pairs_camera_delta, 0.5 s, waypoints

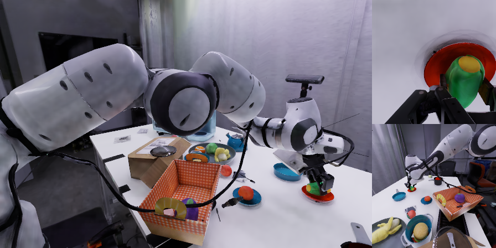R 475 230 657, 37 89 28, -7 -27 96, 44. Camera 446, -4 -96 -27

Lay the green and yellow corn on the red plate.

position x=-3 y=+0 z=-1 rotation rx=-0.3 ry=+0.2 rz=+0.5 grip=-40
